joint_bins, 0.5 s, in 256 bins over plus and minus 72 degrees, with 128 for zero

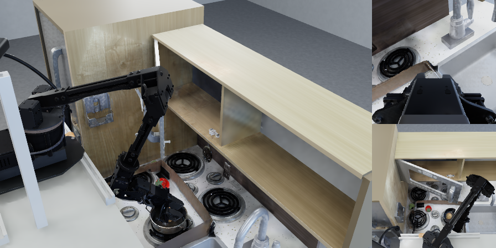R joints -39 72 42 -15 -78 9, 232 -149 107, 74 -32 -60, -52 -83 -19, 21. Camera -126 -764 810, 45 71 -54, 85 -53 0

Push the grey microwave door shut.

127 123 129 127 133 129 100
